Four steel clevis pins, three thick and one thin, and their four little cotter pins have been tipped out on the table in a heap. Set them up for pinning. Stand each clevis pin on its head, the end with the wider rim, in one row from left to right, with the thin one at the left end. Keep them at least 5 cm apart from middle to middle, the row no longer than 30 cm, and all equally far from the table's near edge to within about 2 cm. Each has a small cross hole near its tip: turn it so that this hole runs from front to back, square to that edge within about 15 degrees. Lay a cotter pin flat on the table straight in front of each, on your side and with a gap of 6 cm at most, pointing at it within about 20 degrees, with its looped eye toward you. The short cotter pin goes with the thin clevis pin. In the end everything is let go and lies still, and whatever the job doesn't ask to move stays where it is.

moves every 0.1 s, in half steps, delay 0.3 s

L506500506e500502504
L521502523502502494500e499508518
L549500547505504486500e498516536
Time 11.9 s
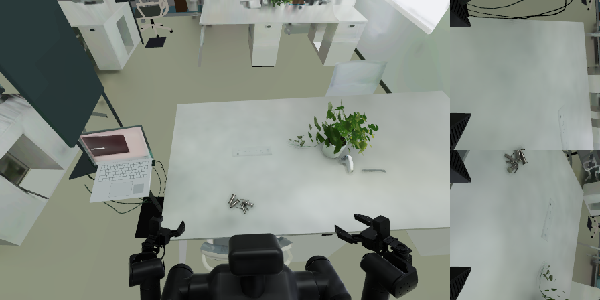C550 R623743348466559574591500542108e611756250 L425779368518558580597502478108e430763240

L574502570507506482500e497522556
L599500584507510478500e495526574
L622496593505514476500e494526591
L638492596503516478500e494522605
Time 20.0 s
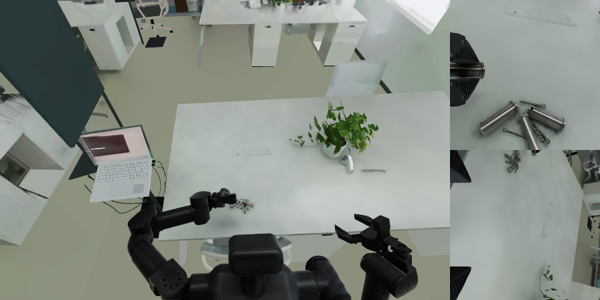C550 R623743348466559574591500542108e611756250 L494793410527571565510565425019e408723328

L468508498525548553490
L468508498523546555490
L466508498523546557490
L464504500526546559490
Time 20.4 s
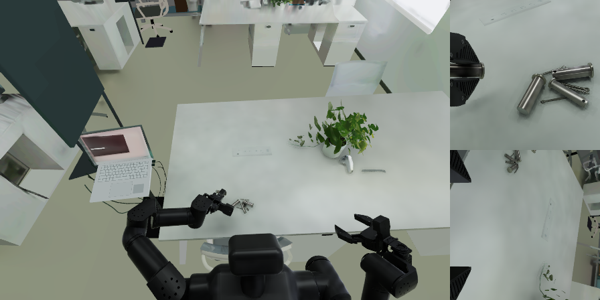C550 R623743348466559574591500542108e611756250 L489793410525568569460572443019e407711330

L462506500524546561490
L462506500524544561490
L460502504524544561490
L462510502521540557490
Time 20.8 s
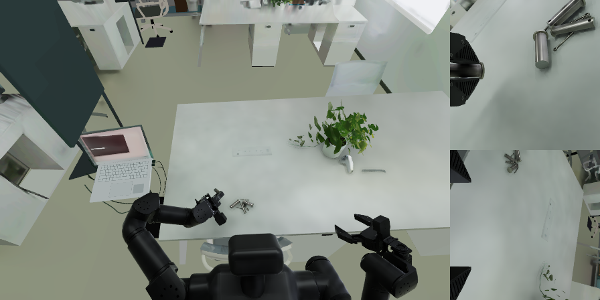C550 R623743348466559574591500542108e611756250 L483794409523564573416550482019e411698334

L466514504519534551490
L474532502512520533490
L482542505507510518490
L490542501502504508490
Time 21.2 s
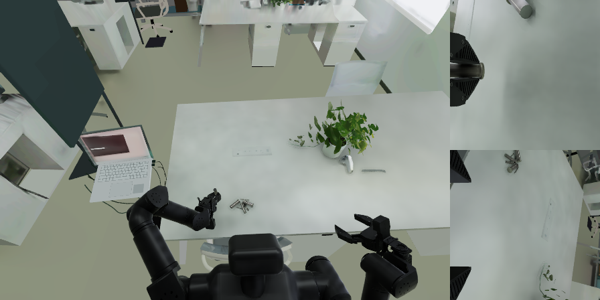C550 R623743348466559574591500542108e611756250 L478795409521561576402512517019e419688338

L494532500
L496520502e488524499
L498514502e484522495
L498506502
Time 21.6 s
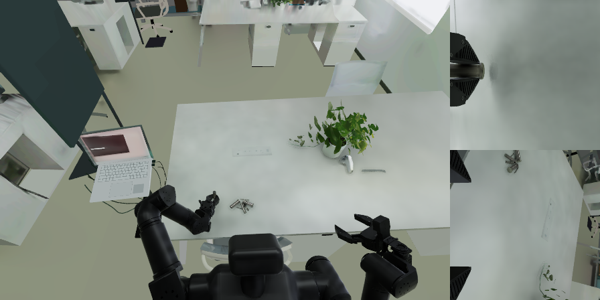C550 R623743348466559574591500542108e611756250 L476802409519560577403499525019e424690341

L500502502
L498500502500500500514
L498500504
L498500504500500498511
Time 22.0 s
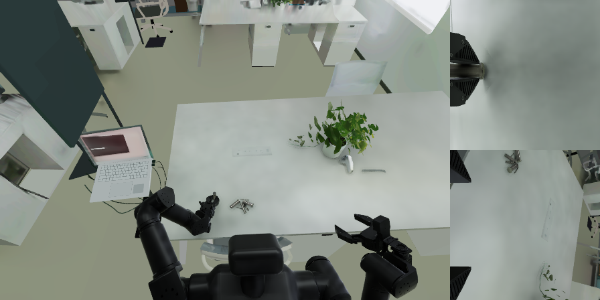C550 R623743348466559574591500542108e611756250 L475804409519560577403499525019e423694341

Le490508495
hold
hold
hold
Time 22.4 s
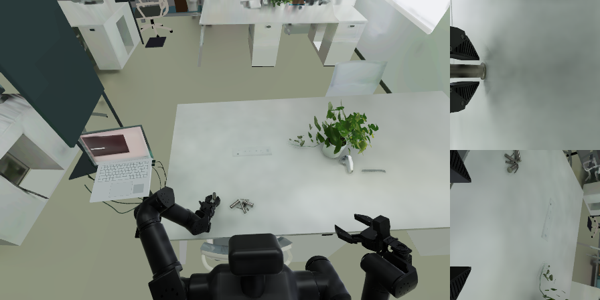C550 R623743348466559574591500542108e611756250 L475804410520560577403500525031e422694341

hold
L500488500
L500474500
L502438502
L502414502
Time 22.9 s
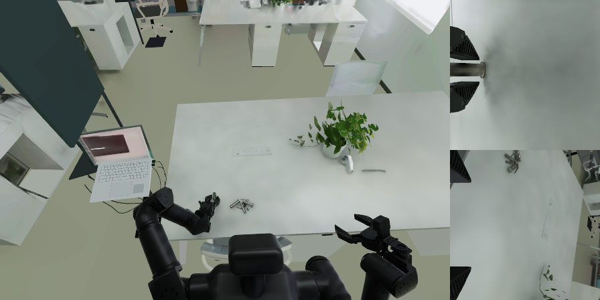C550 R623743348466559574591500542108e611756250 L475804410520560577403500525031e421693340

L508408504497490484500
L516418499492482470500
L526456494485476457508
L532488494483472445508
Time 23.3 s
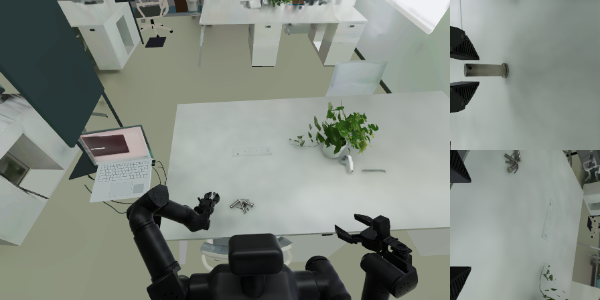C550 R623743348466559574591500542108e611756250 L475793409520561577403502523031e418686337

L531510490476466439510
L533514488472462438506
L538508492474462439508
L536508492472464442506
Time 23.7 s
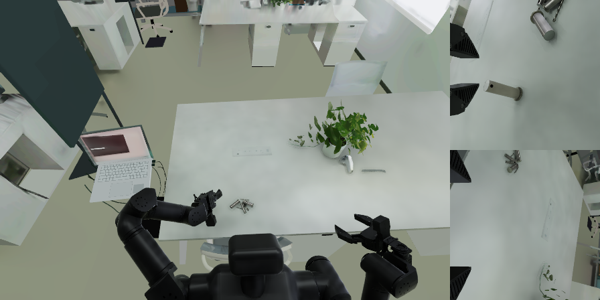C550 R623743348466559574591500542108e611756250 L480786408526563574407536502037e409687331

L533508490470464442508
L530506494471462444505
L530508494469464448507
L530508494469464448505
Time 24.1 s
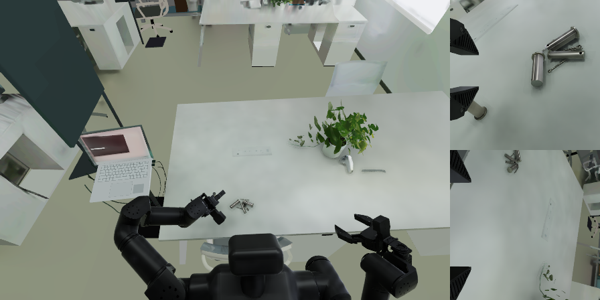C550 R623743348466559574591500542108e611756250 L486789406533565569430565472045e403698328

L530506496467464450500
L528510494465464452500
L528506498465462452500
L526508496465462452500
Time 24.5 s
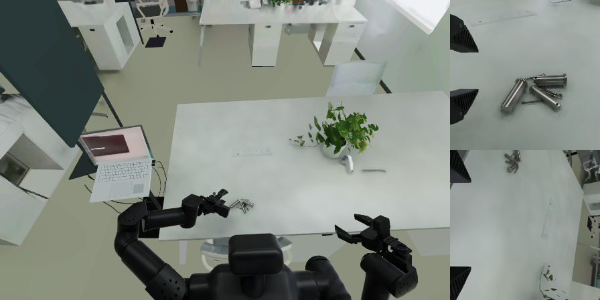C550 R623743348466559574591500542108e611756250 L492791404541566564470575441052e401708325

L526506496463464454500
L524510495461464456500
L524508499461462458500
L526510494459464458500
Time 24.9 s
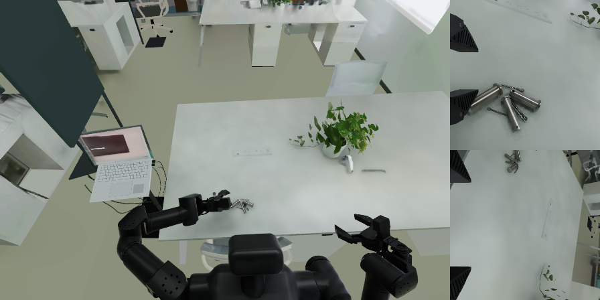C550 R623743348466559574591500542108e611756250 L499794402549567556519555419053e401717323

L522506497466468464500
L518506499470472472500
L514504499479482481500
L506500504489490489500
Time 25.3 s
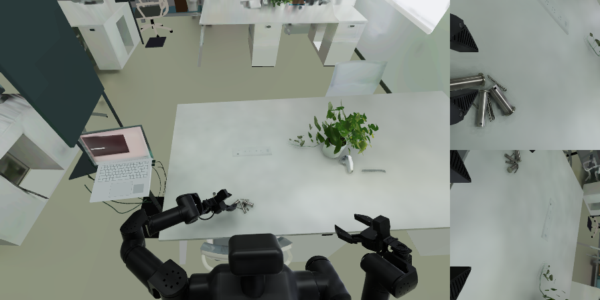C550 R623743348466559574591500542108e611756250 L504795400554567551550523416053e402723322

L500498504496494494500
hold
hold
hold
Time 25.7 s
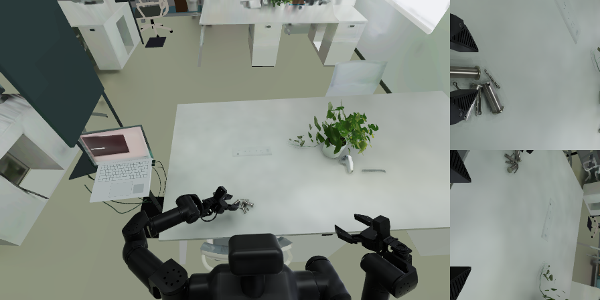C550 R623743348466559574591500542108e611756250 L507797400557567548564501423053e403726321

L502504498500502500480
L506510496500504500480
L504524496500504500484
L500534496500502500494
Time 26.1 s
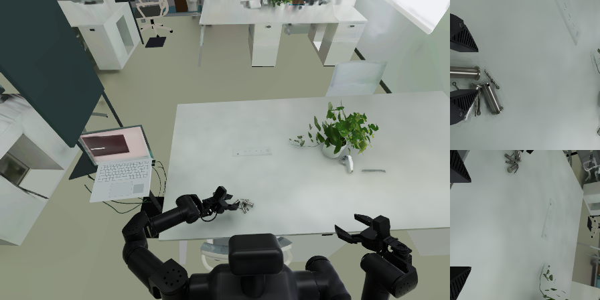C550 R623743348466559574591500542108e611756250 L507797400557567548564500423051e403726321

L496536496
L498532496
L500524498
L500520498
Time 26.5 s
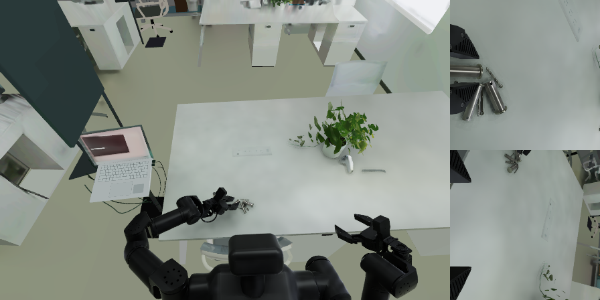C550 R623743348466559574591500542108e611756250 L507800400558566547563500422034e404728321

L500514498500500500492
L498510498498500500492
L500508498498500500490
L500504498500500500494
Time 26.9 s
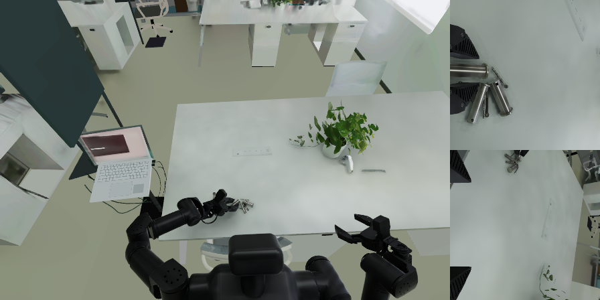C550 R623743348466559574591500542108e611756250 L507805399558566547563500422033e405730321

L500504498500500500474
L498504498500500502476
L498504498500500502482
L498504498500500502481
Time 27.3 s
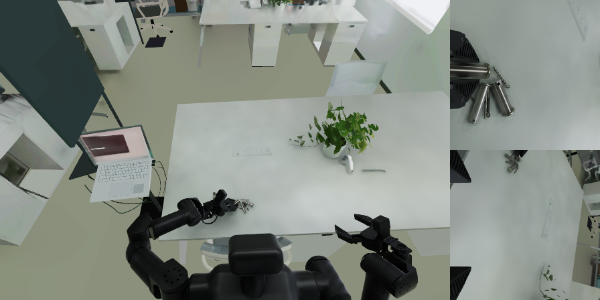C550 R623743348466559574591500542108e611756250 L508806399559566547563500422024e406730321

L498504498500502500481
L498494498
L498486498
L498468500
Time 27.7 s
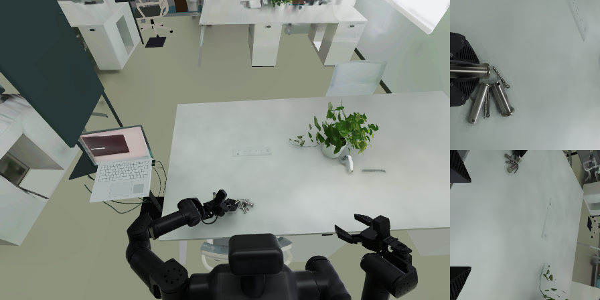C550 R623743348466559574591500542108e611756250 L508806399558566547563500422019e405730321

L502450504
L505442510
L505444510
L502458506
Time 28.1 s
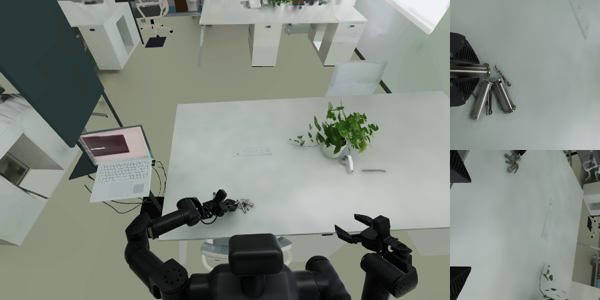C550 R623743348466559574591500542108e611756250 L507805398558567546562499422019e405729321

L502468506
L502480506
L502486506
L500488506
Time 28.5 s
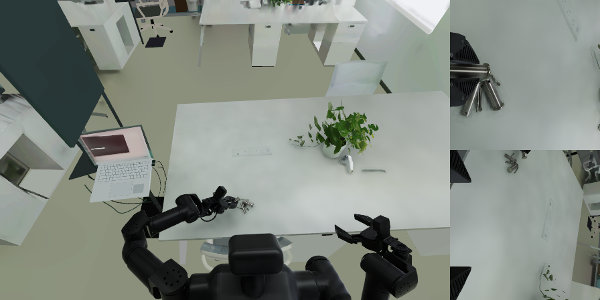C550 R623743348466559574591500542108e611756250 L507796398558567546562500422019e403725321

L500490506
L502490506
L502490504
L502492504
L502494502
hold
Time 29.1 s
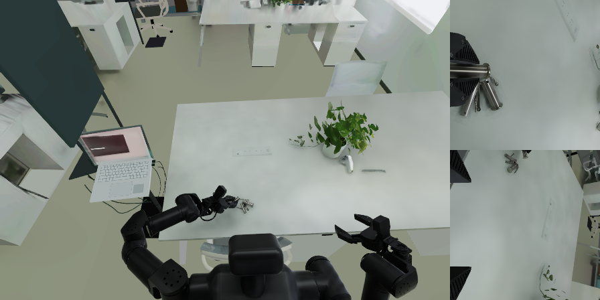C550 R623743348466559574591500542108e611756250 L507795399558567546562500422019e403725321

hold
hold
hold
L496492500504504504490
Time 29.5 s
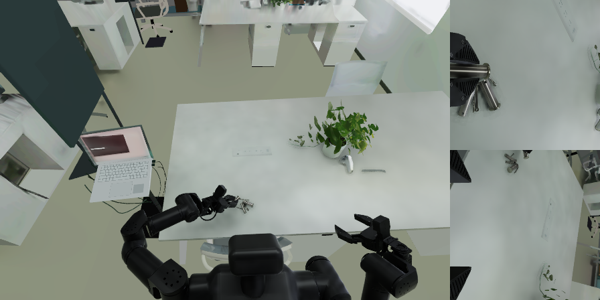C550 R623743348466559574591500542108e611756250 L507794399559566546562500422019e402724321

L492486502508508507490
L482474503517520515490
L476466503523530521490
L466454508532538526490
L462452506536544532490
L462454508536544532490
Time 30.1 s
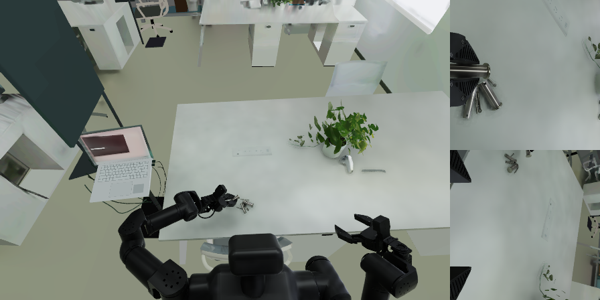C550 R623743348466559574591500542108e611756250 L506790399559566546555508417019e401722321

L464456508538546530490
L460464508538546530490
L458470509538546532490
L457476511540548532490
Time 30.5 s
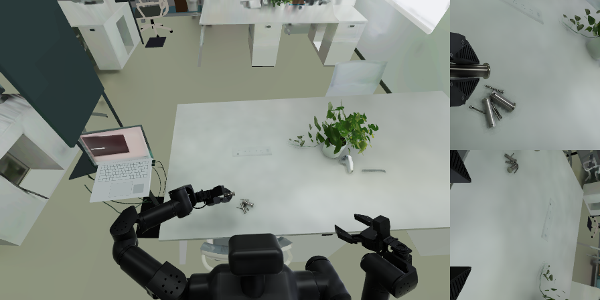C550 R623743348466559574591500542108e611756250 L498779401559567544518543411019e397713320

L455480511540548532490
L453488513538546532490
L457490513538546530490
L455498515540548530490
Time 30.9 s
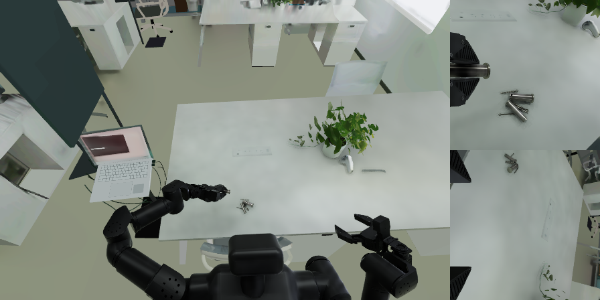C550 R623743348466559574591500542108e611756250 L491772402560568542475566429019e395707317

L457502513540548530490
L457508515538546528490e507496510
L461510514538546526490e509498511
L463512512536544524490
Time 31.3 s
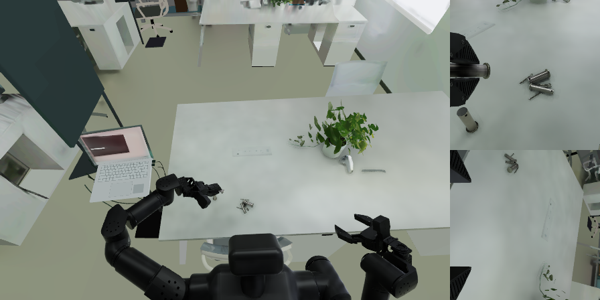C550 R623743348466559574591500542108e611756250 L484770403560569541443573461019e394704317

L467514510533542522490
L471516512531538520490
L471520510531536520490
L472524508531538520490
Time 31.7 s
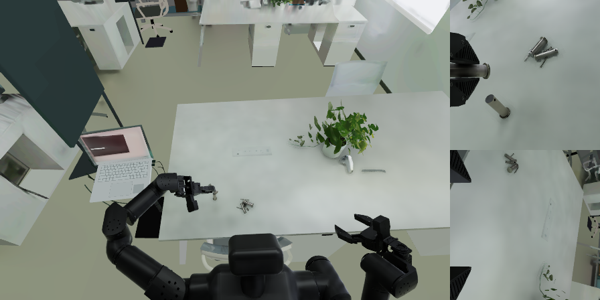C550 R623743348466559574591500542108e611756250 L475773405560570539422562511019e396703319

L474526506529538520490
L474532504529536520490
L474536504529538518490
L474544500529540518490
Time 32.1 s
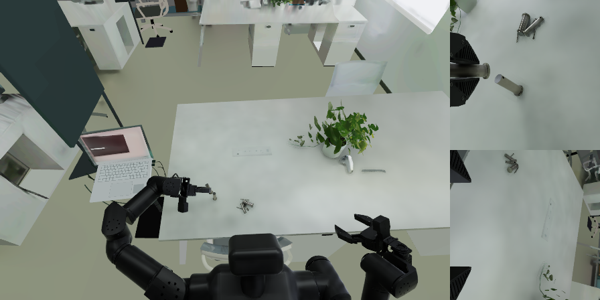C550 R623743348466559574591500542108e611756250 L469777407561570538421545542019e396702319

L472550500529540520490
L474560498525536517490
L478566497523532515490
L484566495515518509490
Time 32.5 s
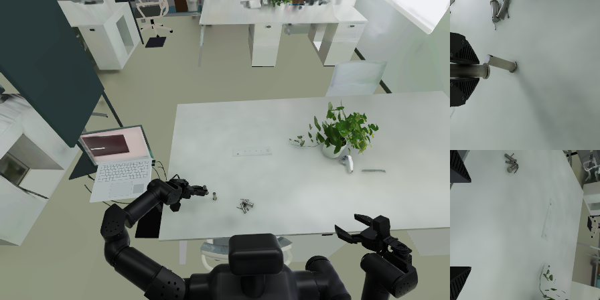C550 R623743348466559574591500542108e611756250 L462784409561571537435517574019e394704317

L492560494504508504490
L496546496
L498536496
L500524496
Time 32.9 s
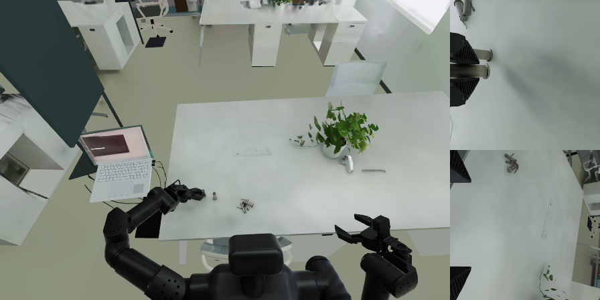C550 R623743348466559574591500542108e611756250 L459795410561571536449500586019e394707316

L500518498
L500510498
L500508498
L500506498500500500514
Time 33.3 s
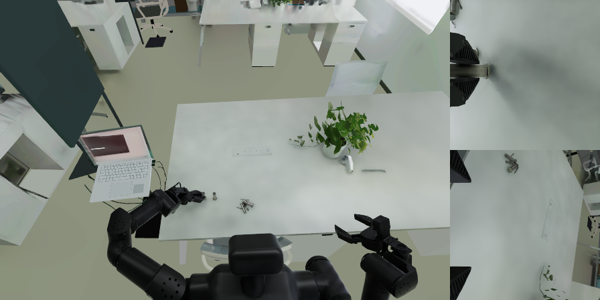C550 R623743348466559574591500542108e611756250 L458801409561571535450500587019e395710317

L500506498
L500506498500502500511
L500506498
L500506496
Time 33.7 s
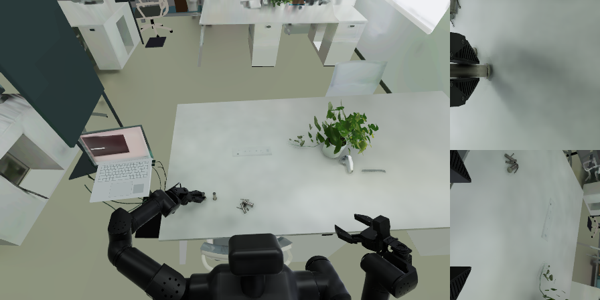C550 R623743348466559574591500542108e611756250 L458802410561571535450500587023e395710317

L500504496
hold
hold
hold
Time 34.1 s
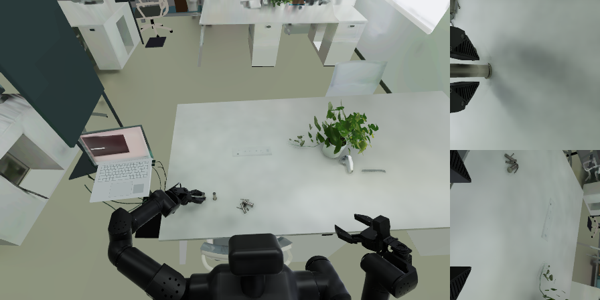C550 R623743348466559574591500542108e611756250 L459802409561571535450500587031e395710317

hold
L500486500
L500474500
L502438504500498500500
L506410504
L520414505498492500500
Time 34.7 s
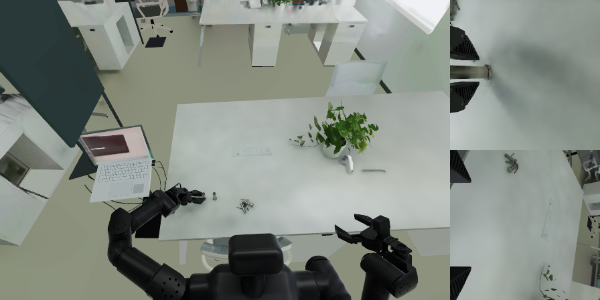C550 R623743348466559574591500542108e611756250 L458802409561571535451500587031e395710317

L532440498490486503500
L547474489484482505500
L557492488482478505500
L565506482478474507500
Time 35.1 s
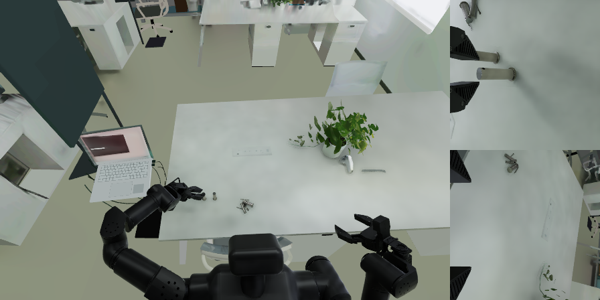C550 R623743348466559574591500542108e611756250 L459789409559572535447502585031e393704315

L567506484477468509500
L569506484478468507500
L565510484480468507500
L563512482481466509500
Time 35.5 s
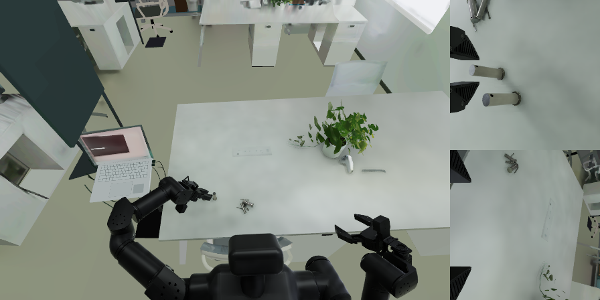C550 R623743348466559574591500542108e611756250 L469788405550580534433511573031e399701323

L567512482481466509500
L573512482483462509500
L575514479483458509500
L585518473481454511500
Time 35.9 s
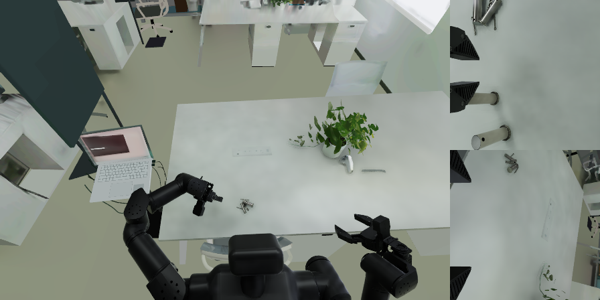C550 R623743348466559574591500542108e611756250 L484791401534589531414516548031e411703334

L588520473483448513500
L592518470485448513500
L590518468487450513500
L579514475491458511500
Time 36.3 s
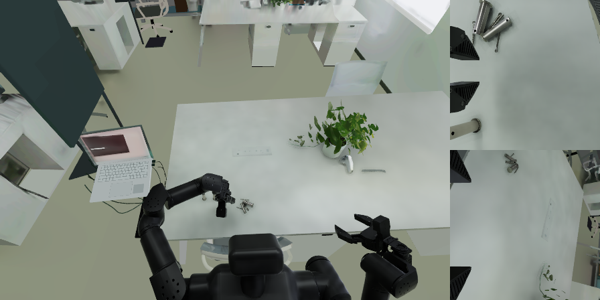C550 R623743348466559574591500542108e611756250 L497793397519594528403513520031e423706341

L567512476493464508500
L545508487496474506500
L531504490498484504500
L512500497498492502500
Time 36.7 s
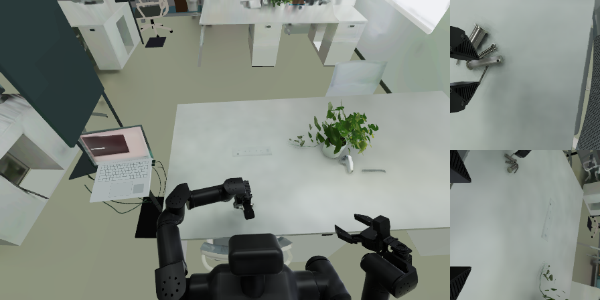C550 R623743348466559574591500542108e611756250 L516798391498597522402503479031e443713346

L506500498
hold
L504498498
L504498498
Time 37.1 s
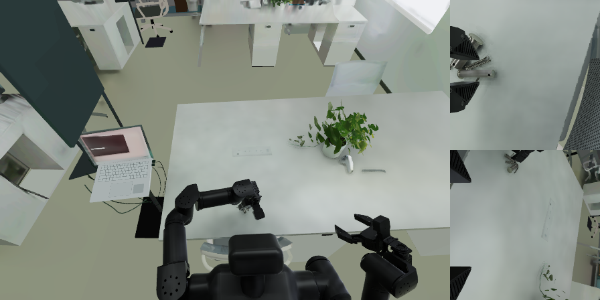C550 R623743348466559574591500542108e611756250 L521799389493598521405500470031e451715347

hold
hold
hold
L494506500502498500500
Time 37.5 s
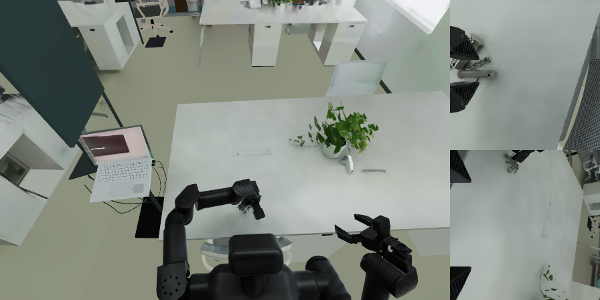C550 R623743348466559574591500542108e611756250 L521799389493598521405500469031e450715347

L488512503502496500500
L490524503
L494532502
L496534500
L498530500
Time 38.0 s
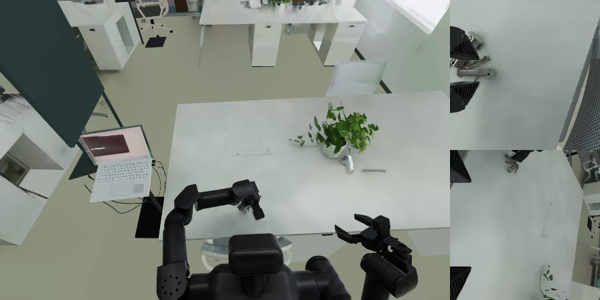C550 R623743348466559574591500542108e611756250 L520800389493598521405500468031e450716347

L498524500500500502493
L498518500500500502493
L498512500502500500491e500516496
L498508502502500500494e498516496
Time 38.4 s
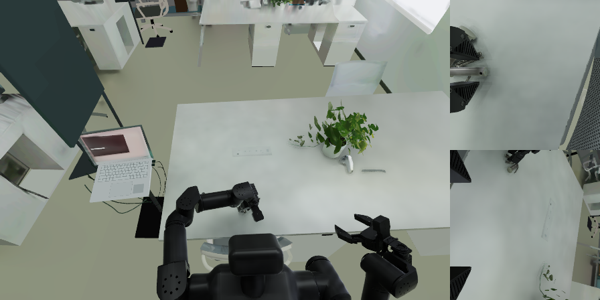C550 R623743348466559574591500542108e611756250 L520805389493598521405500468030e451718346

L500506498500500500492
L500502502500500500494
L500500502500500500480
L498500502500500500482
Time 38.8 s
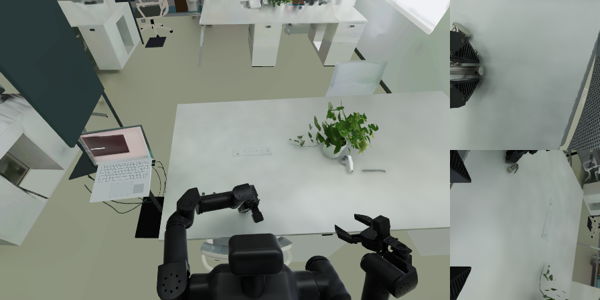C550 R623743348466559574591500542108e611756250 L520808389493597521405500468021e451721346

L500500500500500500488
L500500500500500500488
L500500500500500500488
L500492500
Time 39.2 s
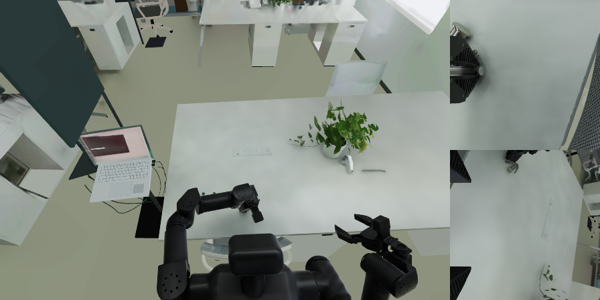C550 R623743348466559574591500542108e611756250 L520808389493597521405500468013e451721346

L500484500
L500466502
L500454504
L500450506
L500454504
L500466504
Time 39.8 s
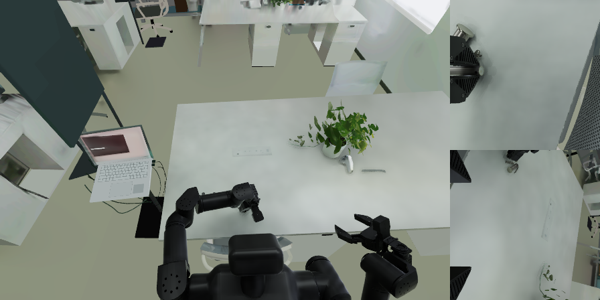C550 R623743348466559574591500542108e611756250 L520804389492598521405499468013e450719346

L502476504
L500488502
L498494502
L498496502
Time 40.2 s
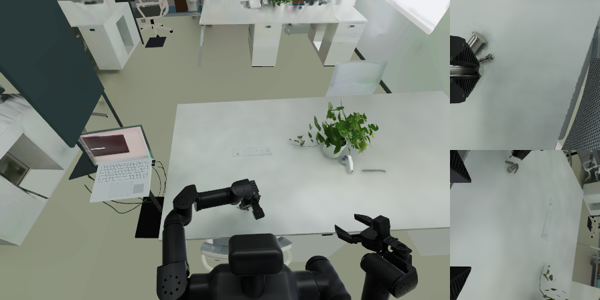C550 R623743348466559574591500542108e611756250 L520797389493598521405500468013e449716347

hold
hold
hold
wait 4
L494500500502496498490
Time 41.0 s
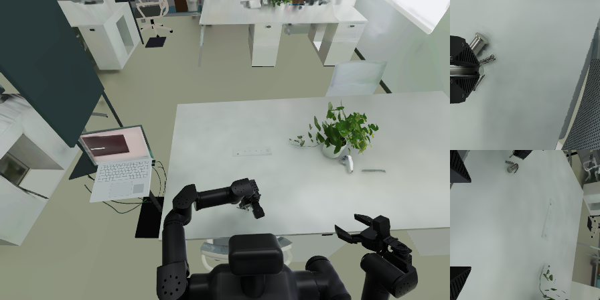C550 R623743348466559574591500542108e611756250 L520796390493597521405500468013e449715347

L488500503504492496490
L476500505509484491490
L466500506515476489490
L450500505519466483490
L442500506520460475490
L430500506522454469490
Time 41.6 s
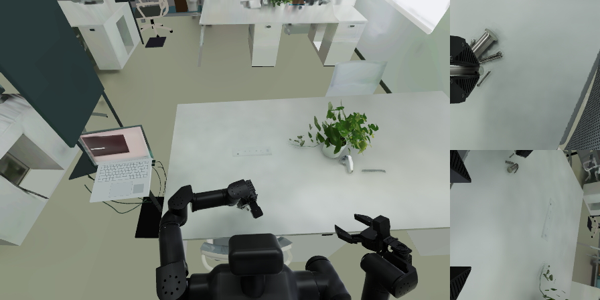C550 R623743348466559574591500542108e611756250 L516795391494596526409506459013e442717345

L428500504524452466490
L424500503524450462490
L420500505523450456490
L418500507521452455490
